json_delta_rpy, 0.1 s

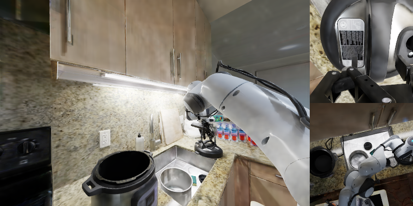R 381 -631 110, -12 -17 -98, 90 -44 -4, 56. Camera 117 321 436, 69 -73 1, -73 -69 -2

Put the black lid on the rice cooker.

{"arm": {"position": {"x": -0.3, "y": -0.2, "z": -2.5}}}
